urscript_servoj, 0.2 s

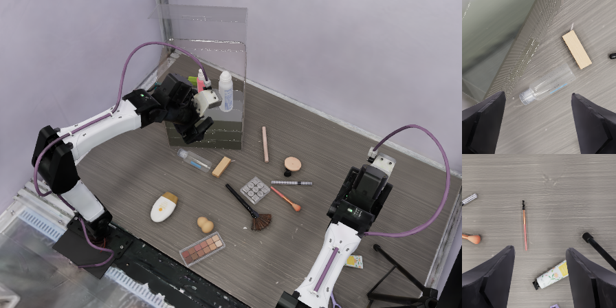R joints -1 76 71 -35 0 0, 372 -309 227, 77 -1 -64, -1 -100 1, 51. L joints -17 84 75 -39 5 17, 366 187 195, 61 -29 -74, -54 -83 -12, 65. Camera -231 -288 1215, 47 28 -84, 51 -86 0
servoj([-0.0261, 1.3281, 1.2424, -0.6131, 0.0009, -0.0033]) # right
rq_move(109) # right
servoj([-0.3013, 1.4711, 1.3124, -0.6763, 0.0927, 0.2926]) # left
rq_move(68) # left

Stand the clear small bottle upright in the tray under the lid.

rq_move(107) # right
servoj([-0.3297, 1.5894, 1.4518, -0.9210, 0.1091, 0.4685]) # left
rq_move(69) # left
